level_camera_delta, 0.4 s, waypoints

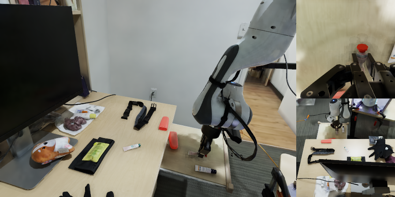R 263 567 596, -12 99 2, -27 -1 -96, 19. Camera 526, 2 46 89, 100 -5 0

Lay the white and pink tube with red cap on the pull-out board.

R494511515503500503481
